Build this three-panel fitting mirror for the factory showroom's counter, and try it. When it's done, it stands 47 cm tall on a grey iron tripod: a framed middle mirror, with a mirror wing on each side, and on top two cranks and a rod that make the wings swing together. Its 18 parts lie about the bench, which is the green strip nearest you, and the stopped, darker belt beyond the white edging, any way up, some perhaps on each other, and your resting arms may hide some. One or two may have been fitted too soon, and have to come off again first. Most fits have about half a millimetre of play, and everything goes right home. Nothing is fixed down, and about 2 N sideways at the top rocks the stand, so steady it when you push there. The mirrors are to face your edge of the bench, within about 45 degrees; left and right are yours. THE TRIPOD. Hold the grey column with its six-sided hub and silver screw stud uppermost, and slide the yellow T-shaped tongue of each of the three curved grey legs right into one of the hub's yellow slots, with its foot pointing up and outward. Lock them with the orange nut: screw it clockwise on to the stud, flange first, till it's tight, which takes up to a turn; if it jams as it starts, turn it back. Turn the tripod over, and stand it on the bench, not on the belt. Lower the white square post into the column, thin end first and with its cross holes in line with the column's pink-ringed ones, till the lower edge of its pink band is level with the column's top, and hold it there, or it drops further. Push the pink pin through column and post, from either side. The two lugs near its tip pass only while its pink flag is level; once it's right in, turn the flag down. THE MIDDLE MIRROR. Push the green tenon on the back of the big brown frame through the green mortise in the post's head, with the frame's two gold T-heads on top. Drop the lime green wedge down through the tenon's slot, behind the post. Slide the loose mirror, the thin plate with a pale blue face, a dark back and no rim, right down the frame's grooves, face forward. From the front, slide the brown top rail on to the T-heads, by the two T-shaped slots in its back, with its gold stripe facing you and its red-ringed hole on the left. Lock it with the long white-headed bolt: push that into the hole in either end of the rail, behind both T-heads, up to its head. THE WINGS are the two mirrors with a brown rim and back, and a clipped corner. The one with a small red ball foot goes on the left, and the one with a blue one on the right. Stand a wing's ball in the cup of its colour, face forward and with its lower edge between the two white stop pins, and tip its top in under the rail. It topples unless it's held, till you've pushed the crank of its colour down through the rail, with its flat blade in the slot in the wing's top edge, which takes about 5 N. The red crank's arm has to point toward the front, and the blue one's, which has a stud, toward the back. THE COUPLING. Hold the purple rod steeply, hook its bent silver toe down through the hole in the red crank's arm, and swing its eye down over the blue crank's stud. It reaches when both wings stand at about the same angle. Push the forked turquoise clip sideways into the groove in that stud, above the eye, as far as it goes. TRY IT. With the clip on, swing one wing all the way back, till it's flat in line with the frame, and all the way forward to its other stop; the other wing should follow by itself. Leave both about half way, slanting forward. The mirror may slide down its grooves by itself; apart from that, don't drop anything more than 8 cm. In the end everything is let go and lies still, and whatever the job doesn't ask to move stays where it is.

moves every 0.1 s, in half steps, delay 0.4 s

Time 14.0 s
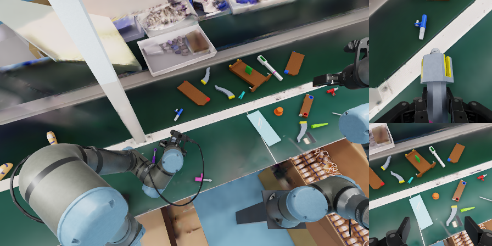C562 R620650368499587548600500502088 L480744348494584555591527469031

R510548530492504499500
R524600560483510497500
R543658580473514497500
R564704582467518499500
R587742565462522503500
R603764536462524505500
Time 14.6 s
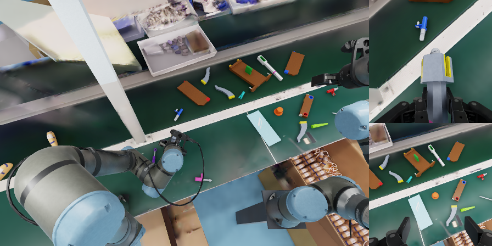C562 R621657373501589545600499499088 L480743348494583555591527469031

R608766503462524505500
R602752470464520509500
R587718449470518510500
R565670443477516509500
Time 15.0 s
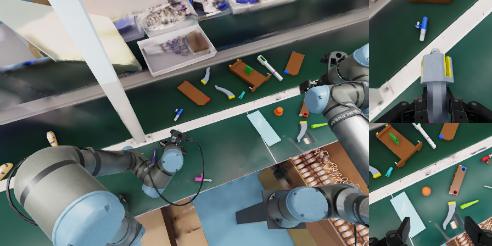C562 R635697385505597524599498487088 L480743348494583555591527469031

R540606456485510506500
R516548478492504503500
R504512495
hold
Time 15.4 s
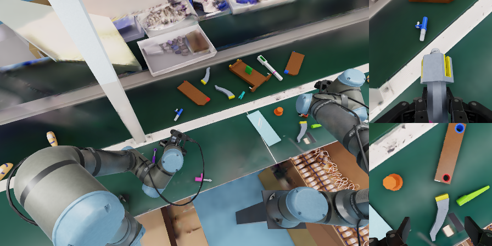C562 R652738378501600504597500475088 L480743348494583555591527469031

hold
hold
R499512498500502500465
R497524500500502500465
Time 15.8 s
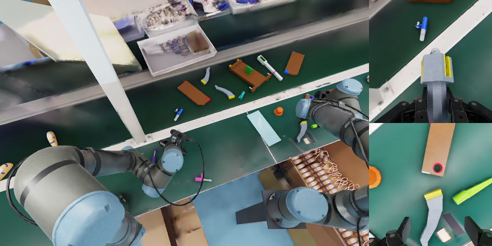C562 R654744376500600501596500473088 L480743348494583555591527469031

R497530500500502500466
R497530500500500500482
R499528498
R499530498
R500526500
